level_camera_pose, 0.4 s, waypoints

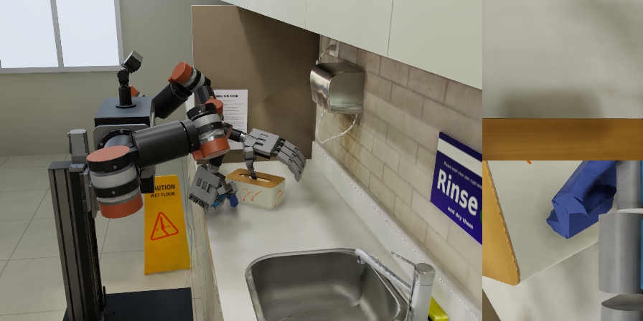R -53 771 1726, 49 26 84, 76 -60 -26, 0, tips -97 -78 126, -87 -93 122, -50 -87 89, -26 -103 87. L 109 727 1838, 9 92 39, 99 -12 5, 143, tips -103 37 147, -157 205 126, -125 219 128, -95 235 127. Camera 840, 0 34 94, 100 0 0
R487693682549526584576440474000t500500500i500500500m500500500r500500500 L527682710509592539599488505143t500500500i500500500m500500500r500500500

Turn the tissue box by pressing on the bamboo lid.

Rt501500499 L527682710509592539599488505144t500501500
